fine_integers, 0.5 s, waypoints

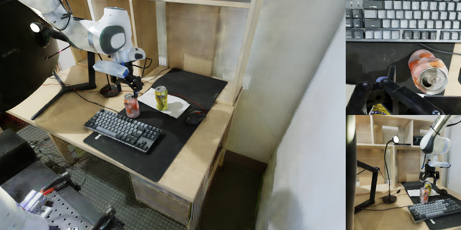R 562 119 154, -4 2 -100, -10 99 2, 88. Camera 83 -451 629, 64 44 -64, 56 -83 -1
56151,11891,15395,1591,-31025,-292,8840

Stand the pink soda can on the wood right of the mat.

59695,14035,14895,1569,-31255,-33,8840
